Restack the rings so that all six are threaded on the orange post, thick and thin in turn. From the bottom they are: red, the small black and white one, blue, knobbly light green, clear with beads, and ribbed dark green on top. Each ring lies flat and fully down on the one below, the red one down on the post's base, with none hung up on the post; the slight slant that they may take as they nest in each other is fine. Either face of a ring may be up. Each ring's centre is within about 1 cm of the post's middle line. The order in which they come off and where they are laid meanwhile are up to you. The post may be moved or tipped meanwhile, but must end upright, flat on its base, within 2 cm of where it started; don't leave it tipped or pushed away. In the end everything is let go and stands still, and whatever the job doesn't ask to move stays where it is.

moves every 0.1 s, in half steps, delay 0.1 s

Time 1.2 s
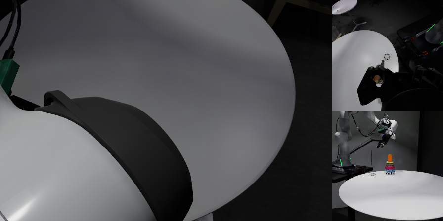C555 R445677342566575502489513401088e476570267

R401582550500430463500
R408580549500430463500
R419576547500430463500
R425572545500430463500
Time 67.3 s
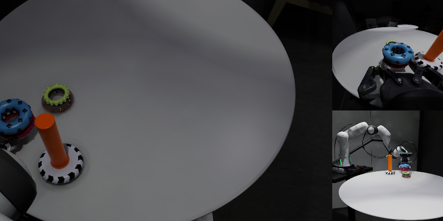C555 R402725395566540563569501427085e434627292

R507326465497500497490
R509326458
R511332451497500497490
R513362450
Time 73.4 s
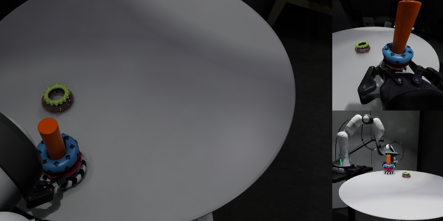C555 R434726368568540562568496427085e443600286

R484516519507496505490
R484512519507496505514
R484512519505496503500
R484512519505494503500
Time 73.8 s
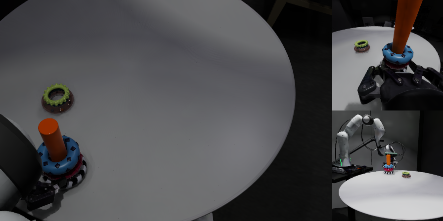C555 R434727368568540562568497427087e443601287

R484512519505494503500
R487512516505496503500
R492510512
R496508508
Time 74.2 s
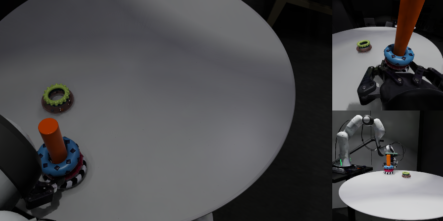C555 R433728369566540564570499428088e443602287

R497504505
hold
hold
hold
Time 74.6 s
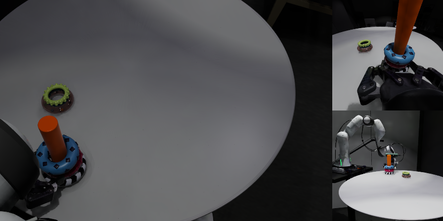C555 R432729370566539564570500429088e442603287

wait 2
R502498499
R502498499
R502498499
R502498499
R502498499
R502498499
R502498499
R502498499
R502498499
R502498499
R490486485
R476474471
R449452446
R430432423
R420420452496504501500
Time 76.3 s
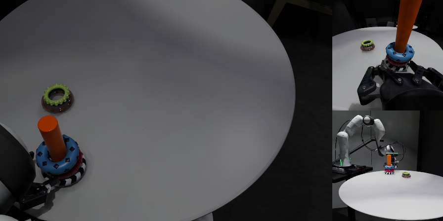C555 R427727368564540566571501430088e441602285

R417418492491504502500
R444442563487504503500
R471468618485506504500
R491496651484508506500
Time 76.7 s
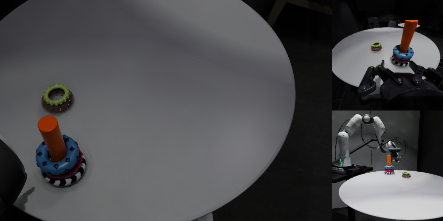C555 R414716368562542566572503431088e442599282

R497520667481508508500
R507540669482506510500
R513550667482504510500
R529558649482504510500
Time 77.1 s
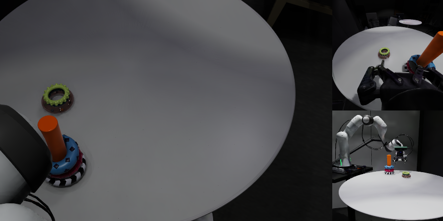C555 R415713392561549563571502430088e445604291

R541560633484504509500
R540554603485502507500
R533548579487502506500
R515538545490502503500
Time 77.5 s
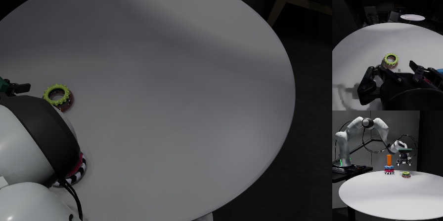C555 R423718412559554560571501429088e448612300

R500528521491502502500
R491524505494502502500
R490520498494502502500
R492520496493502501500
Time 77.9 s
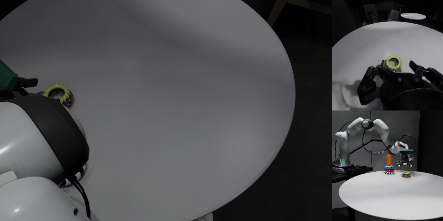C555 R425720417559555559570501429088e449615303

R492518496493502501500
R493516498494500502500
R496512498
R500506500
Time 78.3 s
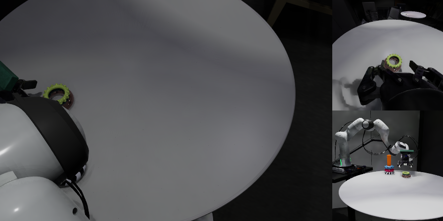C555 R424722416559557558570500429088e449616303

hold
hold
hold
hold
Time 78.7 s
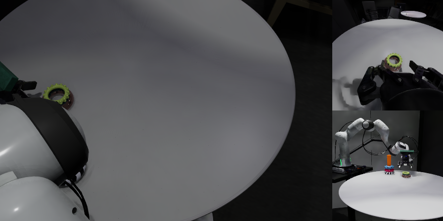C555 R424723416558557558570500429088e449617304

hold
hold
hold
hold
hold
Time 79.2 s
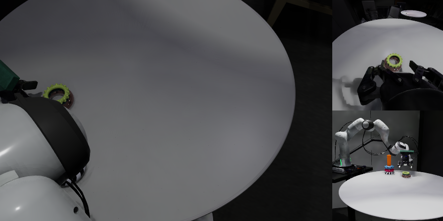C555 R424723416558558557570500429088e449617304

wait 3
R505504506
R507510512
R515518521
R519526529
R519530531
R517530533
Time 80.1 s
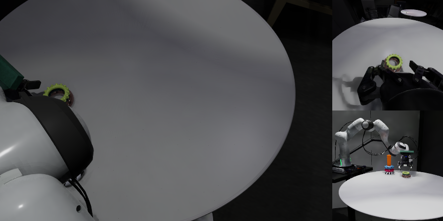C555 R426724418558559557570500428088e450617305

R512526529
R506520526
R502514521
R500508518
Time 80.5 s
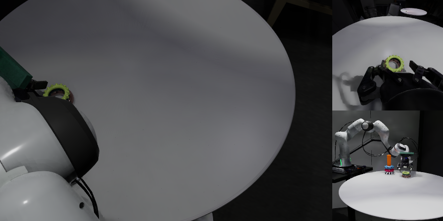C555 R429727420558559556569500428088e451620307

R499506517
R497504515
R499504514
R499506514
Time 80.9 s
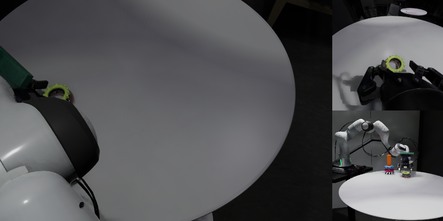C555 R429728421558559556570500428088e451620307

R498506513505498496460
R498504510503498497460
R497500505503498497460
R496496501503500497460
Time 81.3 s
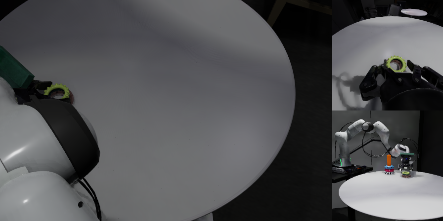C555 R429729422558558557570500429070e451622307

R497494500502500499460
R497496497502500499460
R500496497502502499460
R503498497
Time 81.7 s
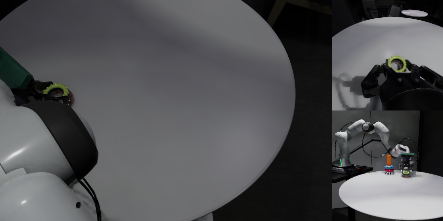C555 R428729423558558558571500429064e450623307

R505498496
R505498496
R505498496
R503500497
R503500497
R502494496
R500490497
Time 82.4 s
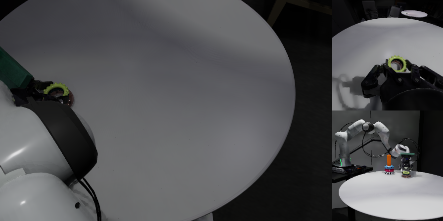C555 R428728423558557558570500429064e450623307

R500476497
R500460497
R501440486
R504424473
